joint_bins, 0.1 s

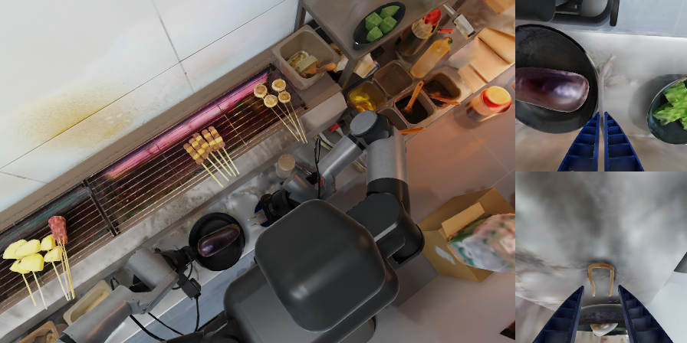R joints -55 -55 97 -125 157 -37 -62, 191 -18 20, 8 50 -86, -99 17 0, 45. L joints 80 130 53 -138 -110 -45 14, 213 270 106, -1 -5 -100, -9 99 -5, 5. Camera 140 24 1123, 18 -13 -98, -57 -82 0

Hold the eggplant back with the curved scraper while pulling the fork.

125 122 127 120 125 126 128 112 137 131 124 134 115 134 122 0
